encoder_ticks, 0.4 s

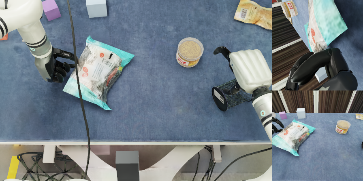R joints 18 -70 3 -115 -76 76 -31, 341 -233 183, 21 58 -79, 87 26 42, 96, tips -35 74 132, -45 158 134, -44 80 83, -55 83 62, -71 78 51. L joints -58 -92 -58 -47 -83 75 67, 428 183 73, 48 -75 -46, 2 53 -85, 16, tips 21 97 108, 49 114 135, 49 78 90, 57 81 65, 73 78 54. Camera -3 -2 850, 40 0 -92, 0 -100 0
2257,1252,2086,735,1186,2908,1696,96,-35,74,132,-45,158,134,-44,80,83,-55,83,62,-71,78,51,1383,1000,1392,1516,1101,2902,2814,16,21,97,108,49,114,135,49,78,90,57,81,65,73,78,54

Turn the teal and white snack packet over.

2257,1252,2086,735,1186,2908,1696,96,-35,74,132,-45,158,134,-44,80,83,-55,83,62,-71,78,51,1350,972,1405,1572,1116,2898,2869,26,21,97,108,49,114,135,49,78,90,57,81,65,73,78,54
